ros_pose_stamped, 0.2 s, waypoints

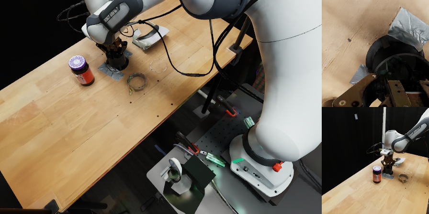R 672 112 39, 0 0 -100, -70 -71 0, 20. Camera 61 362 770, 34 -29 -89, -65 -76 0
pose: {position: {x: 0.6725, y: 0.1117, z: 0.0386}, orientation: {x: -0.925, y: 0.381, z: -0.002, w: 0.000}}
gripper: {position: 0.0198}

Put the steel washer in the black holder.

pose: {position: {x: 0.6693, y: 0.1129, z: 0.0405}, orientation: {x: -0.924, y: 0.383, z: 0.001, w: 0.000}}
gripper: {position: 0.0000}
